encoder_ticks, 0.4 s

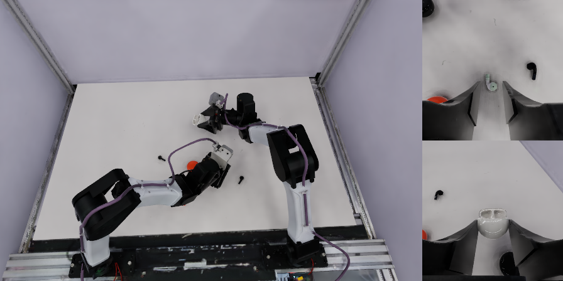R joints 16 129 79 32 -57 -22, 490 -19 100, 26 95 -15, 96 -24 11, 49. L joints -56 112 56 23 -15 -9, 300 -81 42, 65 -54 -53, -64 -77 -1, 35. Camera -83 -31 918, 50 -2 -86, -4 -100 0
2231,3516,2952,2412,1399,1801,49,1406,3325,2685,2308,1882,1950,35

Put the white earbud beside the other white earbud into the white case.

2231,3516,2952,2414,1399,1801,7,1405,3359,2670,2354,1884,1951,35
